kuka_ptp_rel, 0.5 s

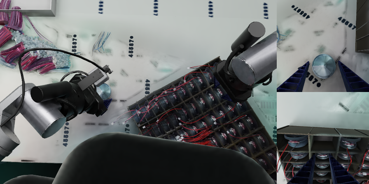R joints -43 -47 43 -92 -59 86 1, 348 -221 58, -1 0 -100, -75 -67 1, 35. L joints 1 38 -27 -116 31 55 99, 304 134 25, 41 -40 -82, -70 -71 0, 72. Camera 142 -1 895, 20 3 -98, 15 -99 0

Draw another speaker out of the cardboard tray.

R: PTP_REL {A1 -2.41, A2 1.73, A3 1.07, A4 2.75, A5 -0.11, A6 2.61, A7 0.18}
R: GRIP(24.9)
L: GRIP(72.6)
